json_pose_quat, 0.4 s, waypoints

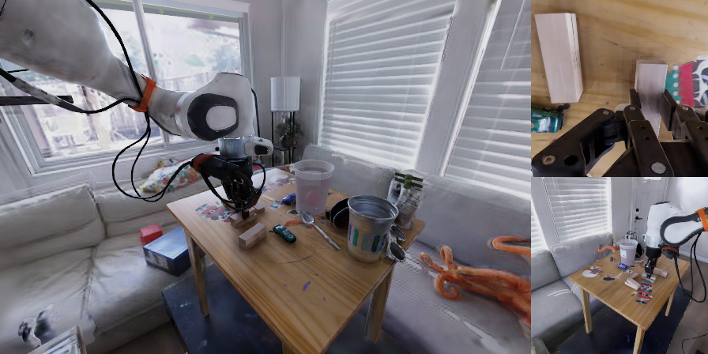R 514 38 36, 1 0 -100, -6 100 0, 24. Camera 201 -384 356, 64 66 -38, 71 -70 -2
{"arm": {"position": [0.514, 0.038, 0.036], "rotation": [0.003, -0.030, 1.000, 0.000], "gripper": 0.024}}

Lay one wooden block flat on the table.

{"arm": {"position": [0.479, -0.122, 0.060], "rotation": [-0.001, -0.030, 1.000, 0.000], "gripper": 0.000}}
